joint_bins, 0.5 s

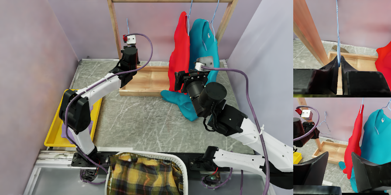R joints 58 52 65 -8 45 -3, 245 -133 425, 97 23 7, 23 -97 0, 60. L joints -32 102 85 8 -38 -7, 502 107 294, 99 11 -12, 11 -99 2, 3. Camera -185 -11 884, 56 4 -83, 3 -100 -2

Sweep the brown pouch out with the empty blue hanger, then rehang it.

128 128 128 128 128 128 182 122 161 207 35 90 91 0
